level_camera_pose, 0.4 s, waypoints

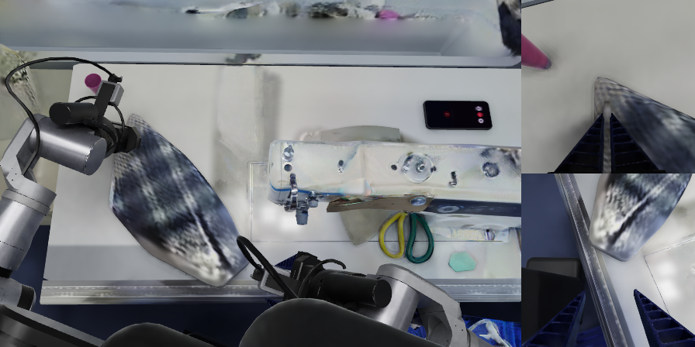R 53 845 43, -55 82 17, 30 0 95, 64. L -273 905 376, 12 87 48, 97 -1 -23, 9. Camera 927, 3 95 30, 100 -3 0
R513711261445582517530500595064 L432726344512587548597499477009

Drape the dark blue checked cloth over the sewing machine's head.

R495712261443582506510500600062 L453726356527587542584499446000
